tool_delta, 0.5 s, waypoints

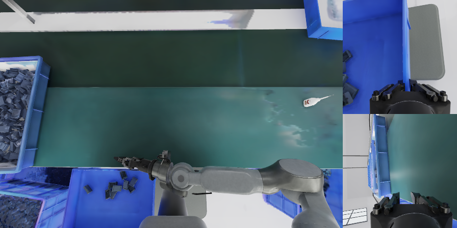R -245 634 -57, -93 32 18, 31 95 -7, 28. L -308 795 -432, 34 92 20, -1 21 -98, 11. Camera 710, -1 97 22, 100 1 0

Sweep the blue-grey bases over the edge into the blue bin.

R545527376495519507499 L518481399500500500489
